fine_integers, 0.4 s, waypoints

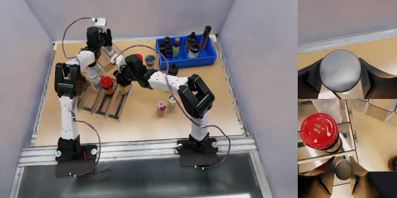R 348 79 138, 42 75 -51, 87 -49 0, 26. L 667 168 127, 94 -19 -29, -20 -98 0, 58. Camera -200 -49 955, 46 -2 -89, -6 -100 0
34791,7901,13820,-20473,-11937,-11608,2576,66724,16765,12740,24145,-2442,18007,5817

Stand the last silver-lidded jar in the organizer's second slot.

34696,7741,12312,-20567,-11958,-11497,1326,66767,16856,13270,24113,-2328,18136,4062
